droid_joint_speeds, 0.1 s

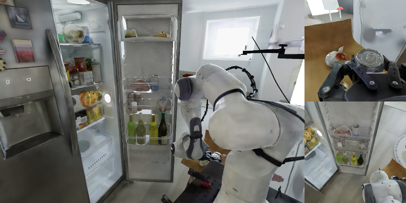R joints -35 71 -8 -101 -88 116 -10, 219 -500 693, -55 -77 -33, -81 58 0, 67. Camera -34 433 1384, 64 -70 -32, -74 -68 0

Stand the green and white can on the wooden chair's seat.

[0.00, 0.00, 0.00, 0.00, 0.00, 0.00, 0.00, 0.69]
